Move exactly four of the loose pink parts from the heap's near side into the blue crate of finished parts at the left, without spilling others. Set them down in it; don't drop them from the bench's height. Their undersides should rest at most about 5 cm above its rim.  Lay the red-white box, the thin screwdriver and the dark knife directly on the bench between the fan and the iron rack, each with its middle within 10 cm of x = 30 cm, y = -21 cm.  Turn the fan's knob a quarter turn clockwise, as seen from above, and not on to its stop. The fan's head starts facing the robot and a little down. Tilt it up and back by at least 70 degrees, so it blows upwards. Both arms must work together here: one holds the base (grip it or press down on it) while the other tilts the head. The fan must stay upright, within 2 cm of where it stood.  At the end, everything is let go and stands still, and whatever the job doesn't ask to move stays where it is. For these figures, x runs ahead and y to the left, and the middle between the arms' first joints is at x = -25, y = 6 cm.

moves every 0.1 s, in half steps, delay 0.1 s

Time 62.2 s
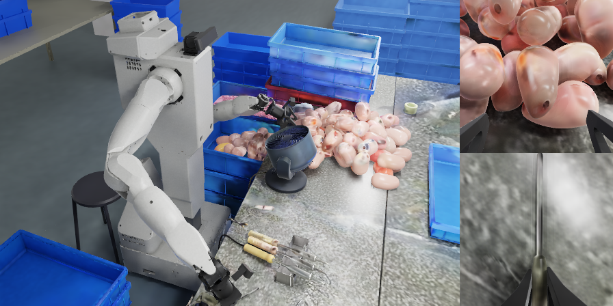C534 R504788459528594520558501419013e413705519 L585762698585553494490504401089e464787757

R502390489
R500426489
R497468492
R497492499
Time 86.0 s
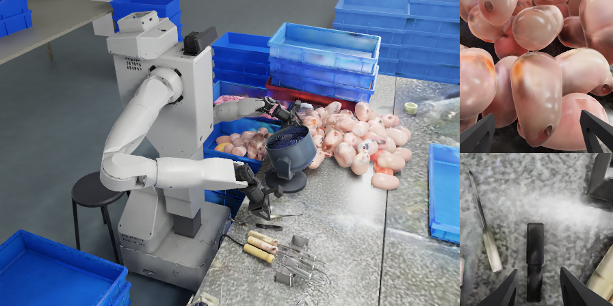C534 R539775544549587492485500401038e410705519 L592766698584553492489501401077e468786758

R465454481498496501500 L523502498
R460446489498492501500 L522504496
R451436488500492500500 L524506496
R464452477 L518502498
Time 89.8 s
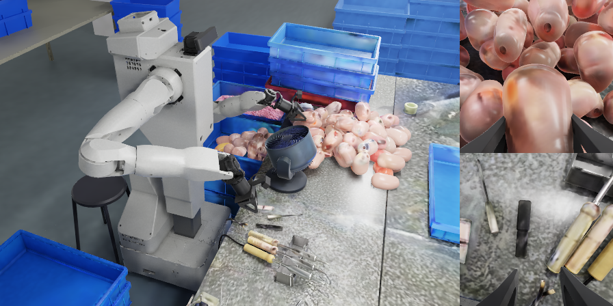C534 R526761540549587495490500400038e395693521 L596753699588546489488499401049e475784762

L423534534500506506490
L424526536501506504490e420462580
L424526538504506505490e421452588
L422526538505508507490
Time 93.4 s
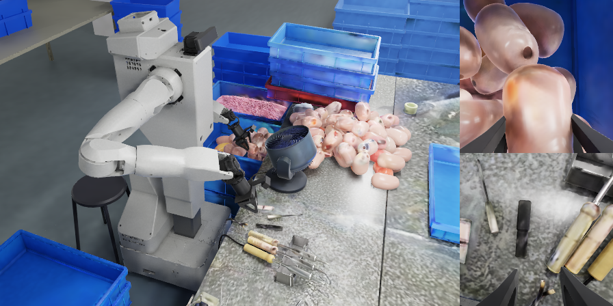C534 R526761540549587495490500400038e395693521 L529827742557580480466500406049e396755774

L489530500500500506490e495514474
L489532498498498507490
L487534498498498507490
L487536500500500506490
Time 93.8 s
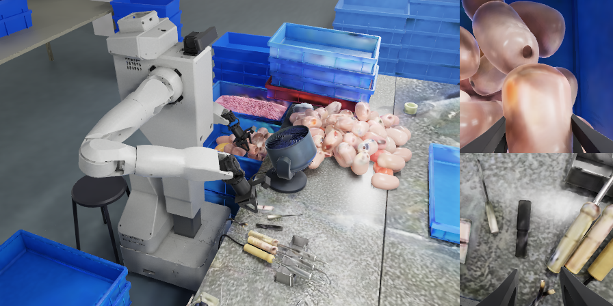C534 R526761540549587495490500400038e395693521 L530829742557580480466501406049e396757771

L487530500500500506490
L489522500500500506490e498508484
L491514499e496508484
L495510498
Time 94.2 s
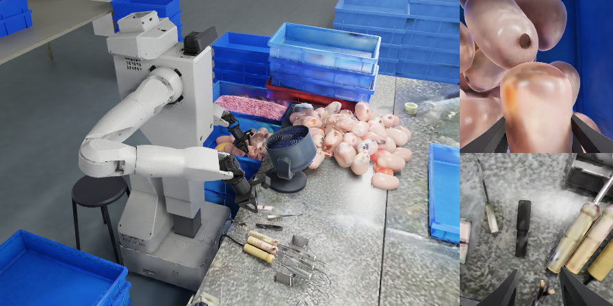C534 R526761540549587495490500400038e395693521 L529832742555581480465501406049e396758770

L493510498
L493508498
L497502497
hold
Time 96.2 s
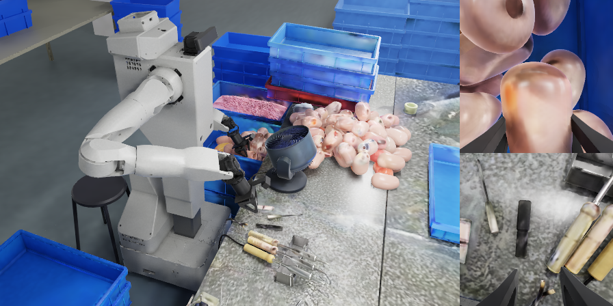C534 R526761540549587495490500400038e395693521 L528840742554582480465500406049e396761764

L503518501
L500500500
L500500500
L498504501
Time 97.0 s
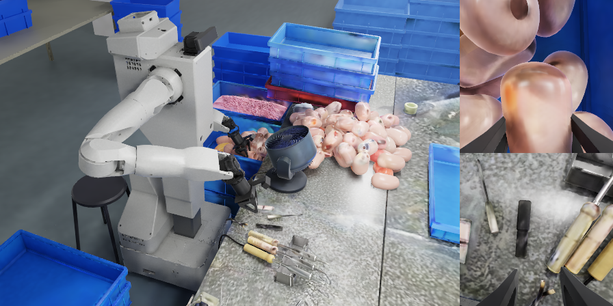C534 R526761540549587495490500400038e395693521 L528841742554582481466500406050e396762761

L498504501500500500518
L496506501
L498504501
hold
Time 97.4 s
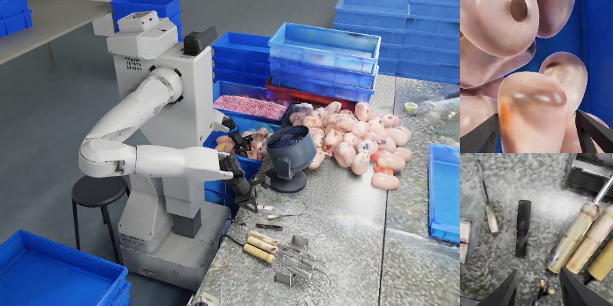C534 R526761540549587495490500400038e395693521 L528841742555581480466500406069e396762761

hold
L487472507
L477442508
L476416509
L463420515500498500500
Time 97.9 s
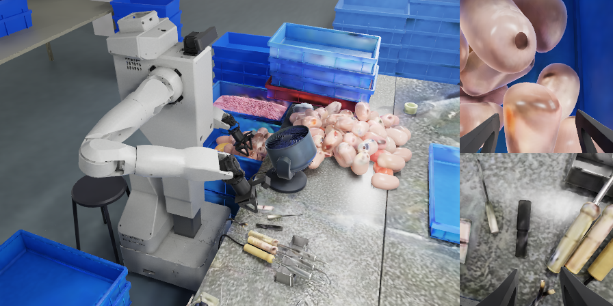C534 R526761540549587495490500400038e395693521 L529832742557580479465500406069e394761761

L480410505497496492500e453472464
L499398496495494487500e460486447
L514390486494492483500
L518390485494494483500
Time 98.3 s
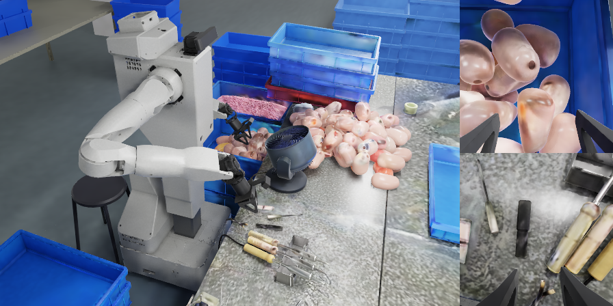C534 R526761540549587495490500400038e395693521 L529813742563575479468501405069e387757756

L520390491496494482500
L523388492496492482500e491506463
L525392487494492483500e500514460
L529392485493492481500
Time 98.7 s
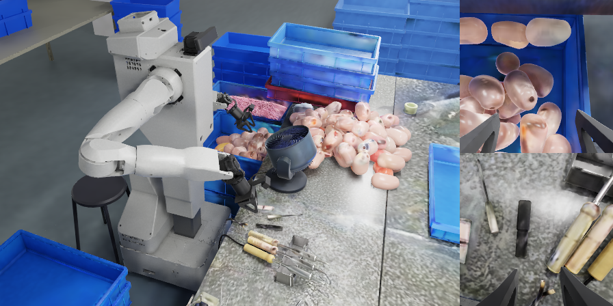C534 R526761540549587495490500400038e395693521 L533792739572566479472501404069e386758751

L546398479495492480500
L554408479496490482500
L565426474495490487505
L571438472496490489505e585568493
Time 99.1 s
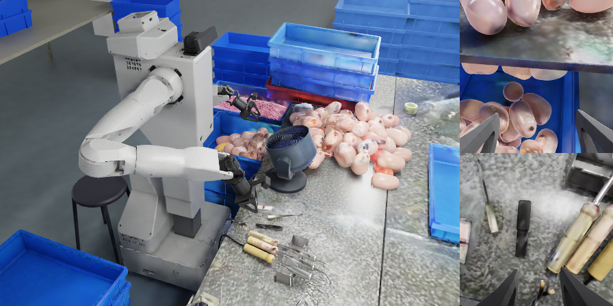C534 R526761540549587495490500400038e395693521 L541773735580557482477501403069e392765745

L574450469499490490506e592564501
L572460470499492492500
L547476483501496496500
L548482485499494498500
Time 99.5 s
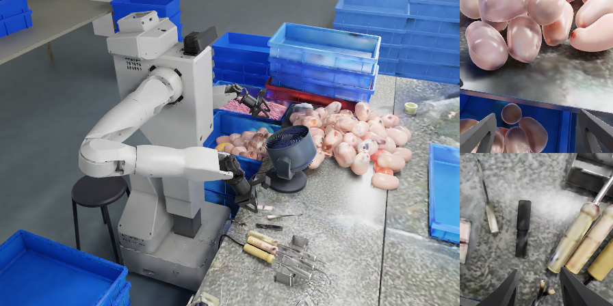C534 R526761540549587495490500400038e395693521 L553766730584553486483500401075e406776743

L555488482502492499500e583510619
L572490470502494499506e618510645
L586486467504492499506e641516621
L597478463501490497507e658524592
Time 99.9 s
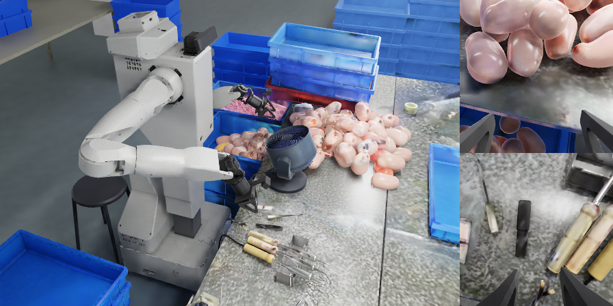C534 R526761540549587495490500400038e395693521 L561764727585552490488499401079e419779754

L601476462503488497500e665526562
L574478476503492497500e622512550
L565478479503494497500e602512523
L554482485503496497500
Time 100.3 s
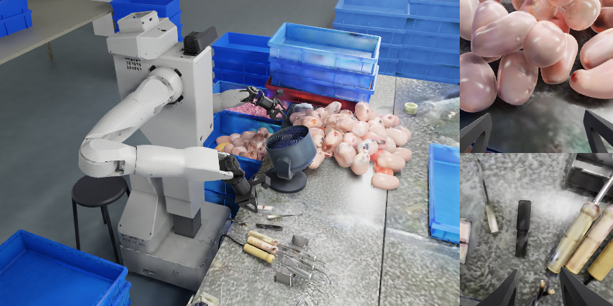C534 R526761540549587495490500400038e395693521 L575761721586552495494500400083e440782764

L546484486501494497500
L526492491
L521494493498498501506e533498509
L519498493500498500506e533494520
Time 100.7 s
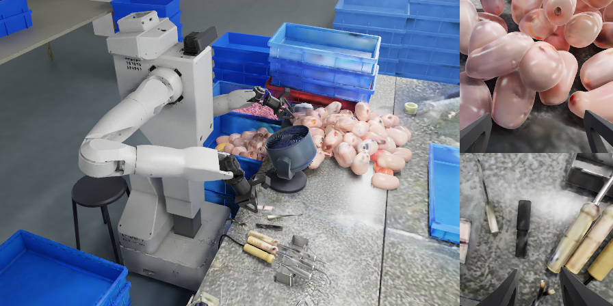C534 R526761540549587495490500400038e395693521 L582759719586551497497500400085e451785762

L523496494
L521490499501496497500
L516494498
L515496495e522500503
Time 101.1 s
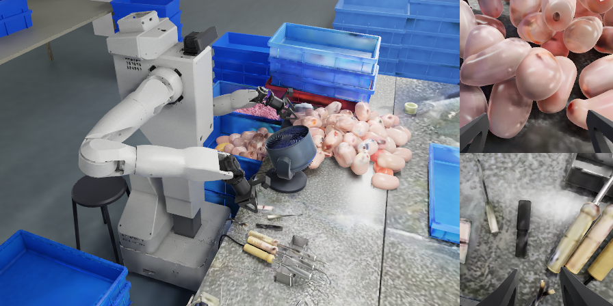C534 R526761540549587495490500400038e395693521 L586758717586550498498500400088e457784764

L516498496502496499500e524498506
L515496495
L510494499
L505496502
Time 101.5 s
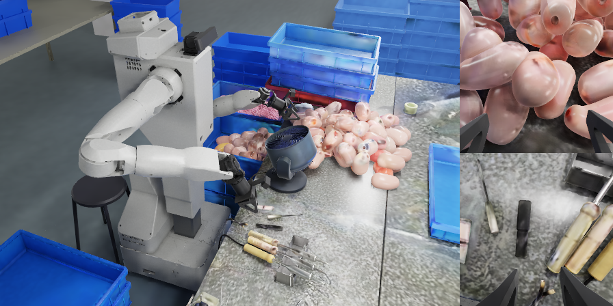C534 R526761540549587495490500400038e395693521 L588758716586550500499500400088e460785763

hold
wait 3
L518516504501500502500
L538534505499500504500
L549540506499500504493
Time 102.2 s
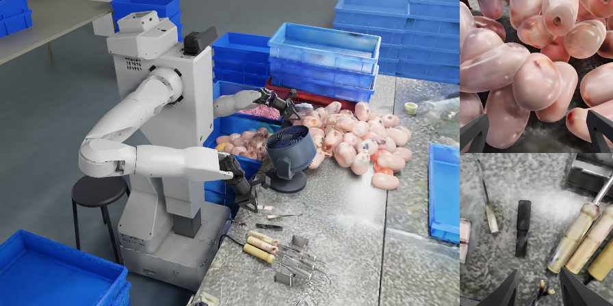C534 R526761540549587495490500400038e395693521 L590759716586551500500500400088e461785763

L547536502499500504493
L542526498501500502495
L536520500e533490520
L531516497e530488525
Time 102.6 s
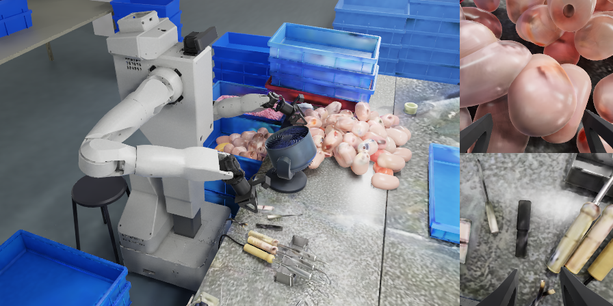C534 R526761540549587495490500400038e395693521 L599767717585553500500500400082e467784764

L530516502
L520508503500500500460
L508502497498502501460
L501500502500500500460
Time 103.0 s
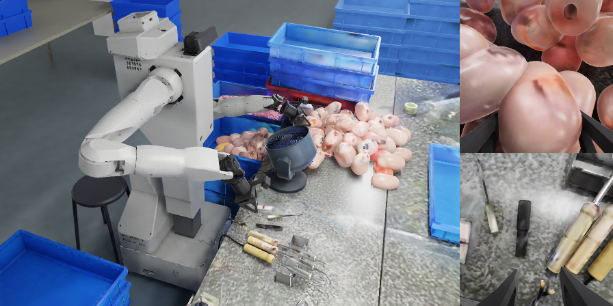C534 R526761540549587495490500400038e395693521 L604770717585553499499500400068e471783767

L501500502500498500467
L500500500500500500467
L500500500500500500467
L492472503501500497490
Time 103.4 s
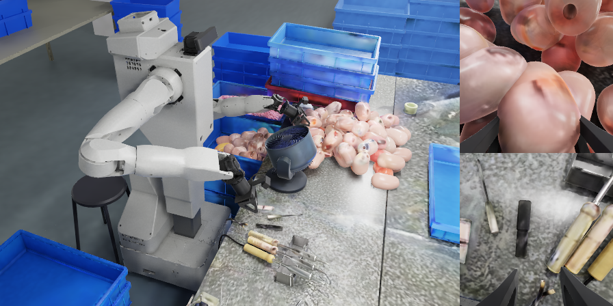C534 R526761540549587495490500400038e395693521 L604770717585553499499500400058e471783767

L485444501500500494490
L482424502501498491490
L484414504500498487490
L493440505499496490490e510498503
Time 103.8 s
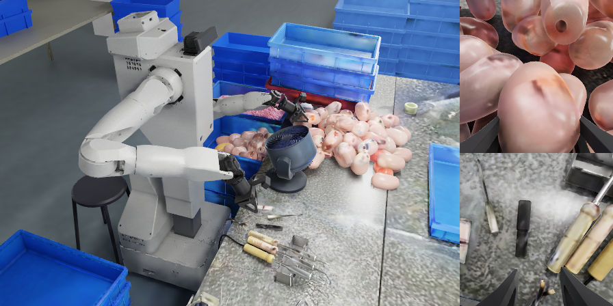C534 R526761540549587495490500400038e395693521 L601764716585553499498501400058e471783767

L500468506500498494490e509496507
L504486505
L504488505
L504488505
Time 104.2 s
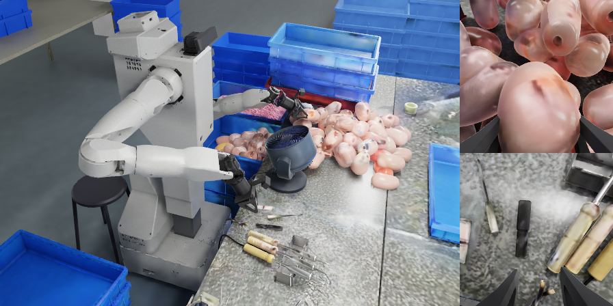C534 R526761540549587495490500400038e395693521 L600758716586551499499500400058e472783766

L504488505
L504490505
L503492503
L501492504
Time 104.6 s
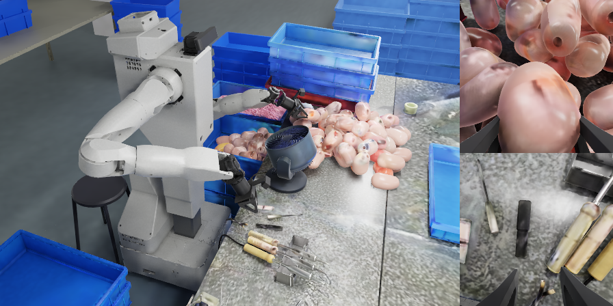C534 R526761540549587495490500400038e395693521 L600758716586551499498500400058e472783766

L501494504
L501496502
hold
hold
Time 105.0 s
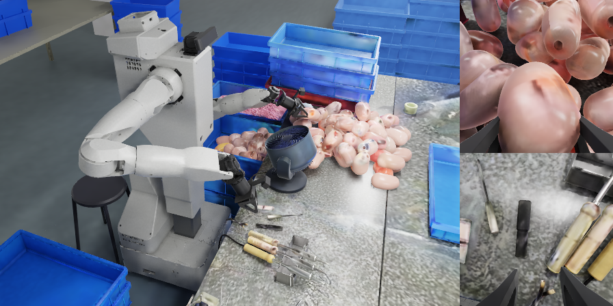C534 R526761540549587495490500400038e395693521 L600757717587550499499500400058e472782767

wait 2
L476504515498502501490
L451508530498506501490
L432516541501508502490
L420546537504510511490
L421548539505508513490e413448591
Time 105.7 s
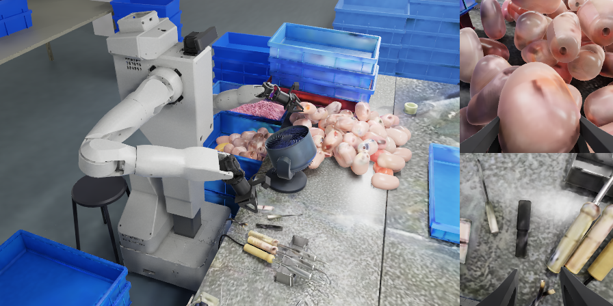C534 R526761540549587495490500400038e395693521 L595752721589545496496498400058e466780772

L422540532501510510490e416436598
L420532526501514508490e414426597
L417532536503512508490e402422588
L412538538501512510490e392412583
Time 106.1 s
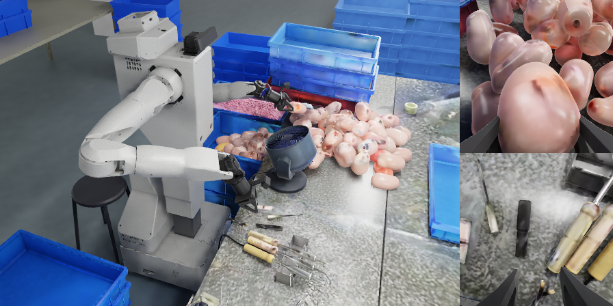C534 R526761540549587495490500400038e395693521 L583755730588548494493500400058e452770788

L405538538500514511490e383404578
L400538542500514511490e371400566
L394538547500516511490e356400549
L389542551501516510490e343402531
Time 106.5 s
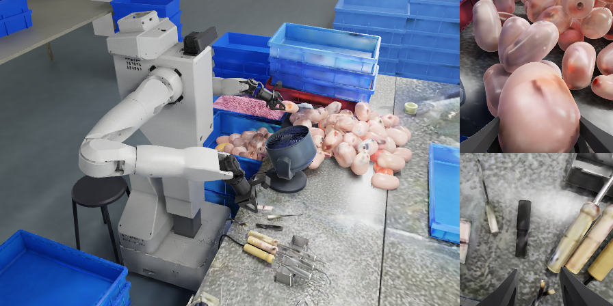C534 R526761540549587495490500400038e395693521 L573757736587549490488500401058e438761797

L385546558502516512490e334406511
L384558563502516516490e332412492
L385568565502516518490e334422475
L396582567504514522490e355446456
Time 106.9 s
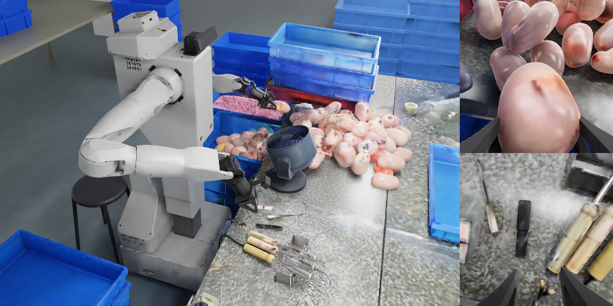C534 R526761540549587495490500400038e395693521 L563760742585550484481502402058e422752799

L408592563503512526490e380470443
L432602554503508531490e425486457
L460594542501504527490
L482584528504506522490
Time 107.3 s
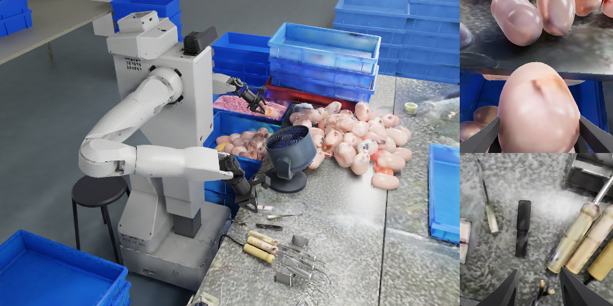C534 R526761540549587495490500400038e395693521 L551774752576562480474501404058e405748792

L487580517504510522490e513504508
L487586517502508525490e517514500
L489586517501504525490
L493578511500504519490
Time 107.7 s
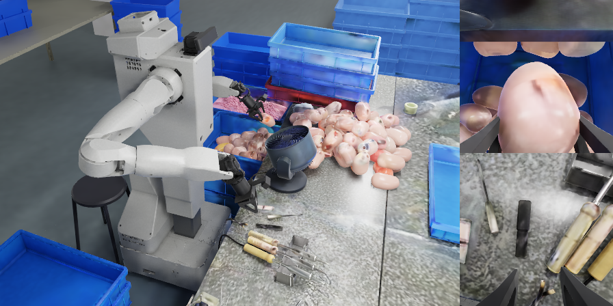C534 R526761540549587495490500400038e395693521 L549790758566573480469502405058e408747794

L492576507502506516490
L491572503501504515490e511514496
L487564500498502513490e505520485
L490550497496500508490
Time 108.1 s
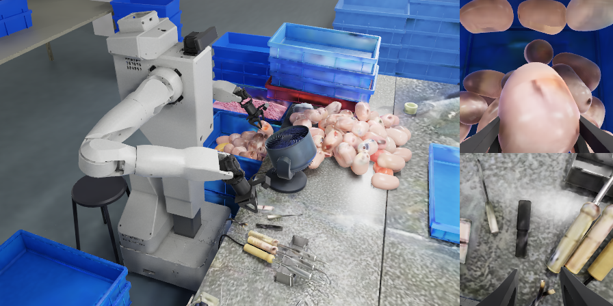C534 R526761540549587495490500400038e395693521 L548803760558579481466503406058e412748796

L487532494496500506490
L485530495496500506490
L487528494496500506490
L487532494496500508490e496514484
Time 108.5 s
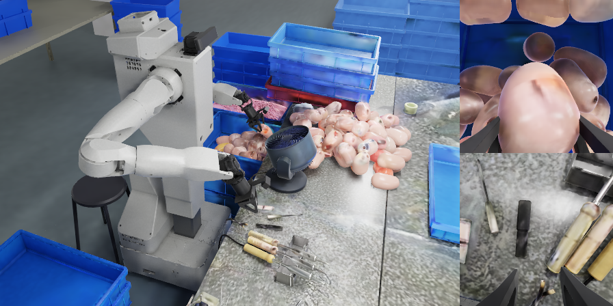C534 R526761540549587495490500400038e395693521 L548808761557580481466502406058e412750795

L489528493498500507490e496516482
L491522493
L488524491496500506490
L488524496496500506490
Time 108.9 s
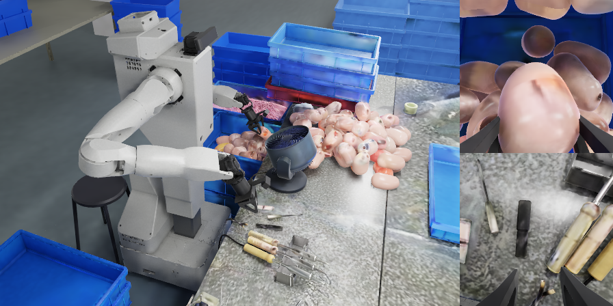C534 R526761540549587495490500400038e395693521 L547812761555581482466502406057e413752793

L488524496
L489516493
L488512491e494506489
L491508493e494506489
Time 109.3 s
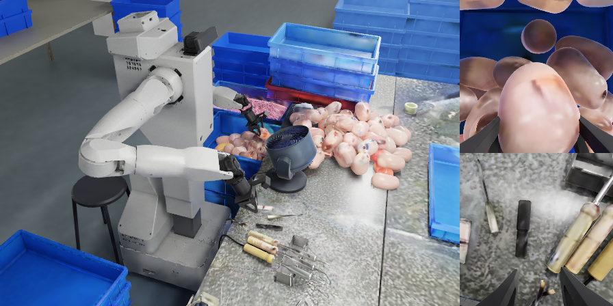C534 R526761540549587495490500400038e395693521 L547815761554582482466502406057e412752793

L491508493
L489508493495500504490
L489508493
L492506496
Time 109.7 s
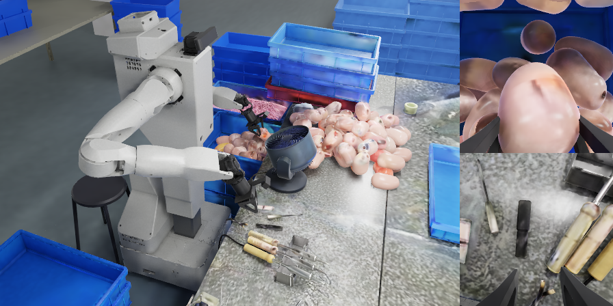C534 R526761540549587495490500400038e395693521 L547815761554582482465502406057e412753792

L492506496
L495504498
L495502498
L496502499
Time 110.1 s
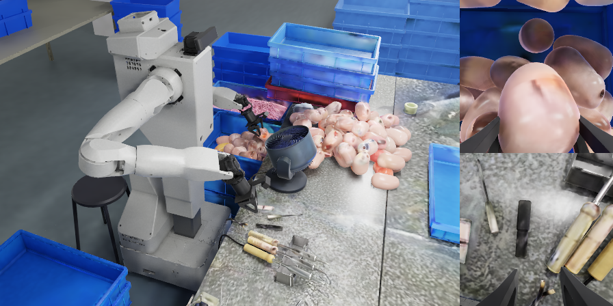C534 R526761540549587495490500400038e395693521 L546815760554582481466501406057e412753792

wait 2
L500506500
L500512500
L500514500
L500514500
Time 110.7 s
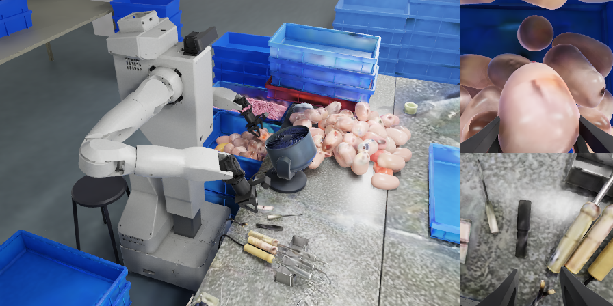C534 R526761540549587495490500400038e395693521 L546817760553582480466500406057e412753792

L503512501
L503512501e499514485
L503514501e500516483
L504518501
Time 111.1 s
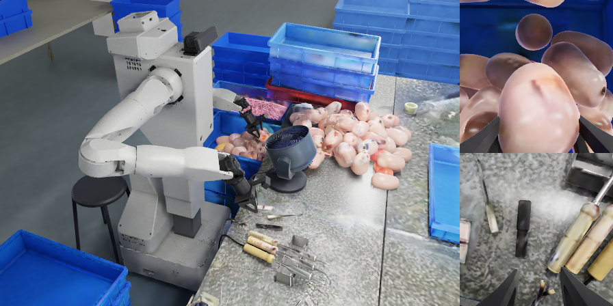C534 R526761540549587495490500400038e395693521 L546818760554582480465500406057e412754791

L500500500
L500500500
hold
L501504502
hold
L500504500500500500522
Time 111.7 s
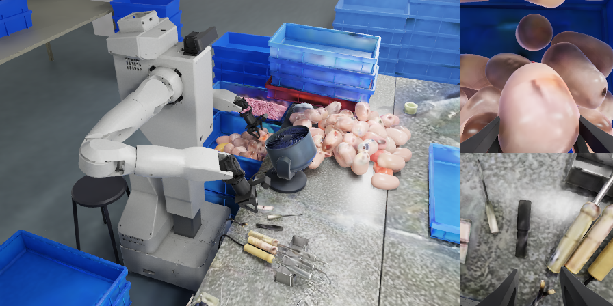C534 R526761540549587495490500400038e395693521 L546818760554582480465500406057e411755790

L500504500500500500522
L500504500500500500519
hold
hold
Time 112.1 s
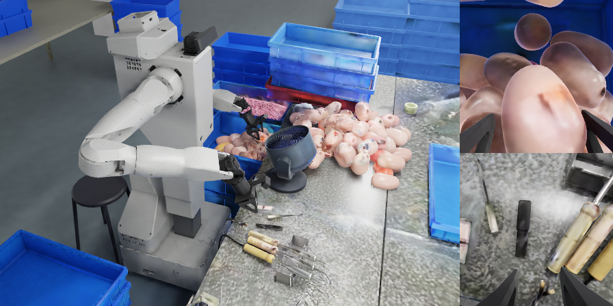C534 R526761540549587495490500400038e395693521 L546819759554582479465499406077e411755790

hold
hold
L491472505
L480444509
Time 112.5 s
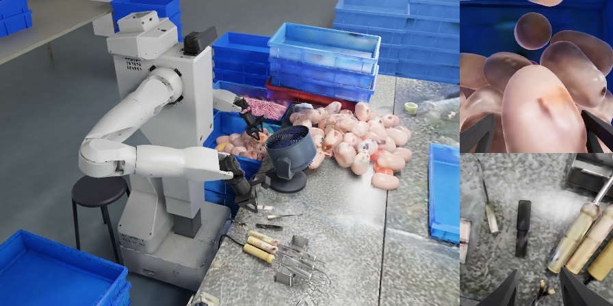C534 R526761540549587495490500400038e395693521 L546819760554582479465499406077e411754790

L474422511499502498500
L465426508497502499500
L476420504493506492500e455476486
L490406501489510483500e458488477
